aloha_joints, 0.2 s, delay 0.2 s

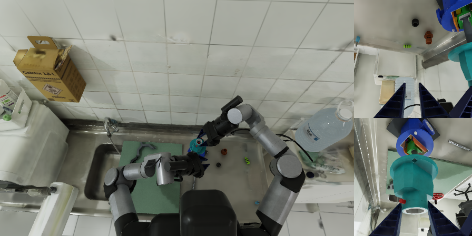R joints -107 -60 81 -71 -138 78 22, 428 -63 237, -9 51 -86, -98 -20 -1, 40. L joints -65 38 -29 -130 70 81 -111, 321 -91 231, 23 -67 -70, 94 34 -2, 23. Camera 58 50 1170, 48 0 -88, -2 -100 -1
[-1.142, 0.670, -0.512, -2.263, 1.223, 1.418, -1.934, 0.22, -1.868, -1.051, 1.414, -1.231, -2.409, 1.367, 0.384, 0.39]

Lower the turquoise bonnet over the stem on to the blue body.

[-1.142, 0.670, -0.512, -2.263, 1.223, 1.418, -1.934, 0.22, -1.818, -1.057, 1.428, -1.278, -2.393, 1.308, 0.369, 0.00]
